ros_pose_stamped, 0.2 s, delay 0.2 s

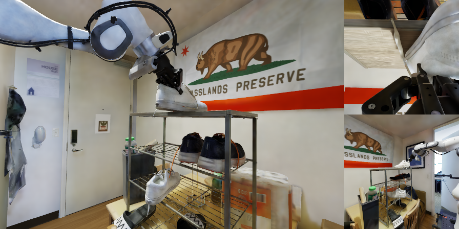R 635 -110 708, 76 1 -65, -5 100 -5, 10. Camera 257 -506 601, 66 75 3, 75 -66 2
pose: {position: {x: 0.6353, y: -0.1097, z: 0.7078}, orientation: {x: -0.033, y: 0.907, z: -0.011, w: 0.420}}
gripper: {position: 0.0099}

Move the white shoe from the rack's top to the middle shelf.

pose: {position: {x: 0.4809, y: -0.1227, z: 0.7406}, orientation: {x: -0.101, y: 0.885, z: 0.021, w: 0.454}}
gripper: {position: 0.0000}
